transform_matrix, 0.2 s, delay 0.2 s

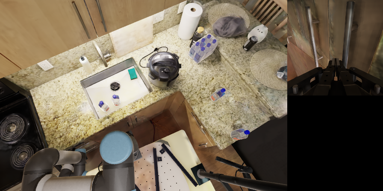R 201 403 72, 73 -23 -64, 67 6 74, 1. Camera -81 -73 1458, 33 -15 -93, -41 -91 0
matrix: 0.131 0.671 0.730 0.201 0.971 0.062 -0.231 0.403 -0.200 0.739 -0.644 0.072; gripper: 0.001

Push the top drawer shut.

matrix: 0.130 0.664 0.737 0.203 0.973 0.058 -0.224 0.404 -0.192 0.746 -0.638 0.072; gripper: 0.000
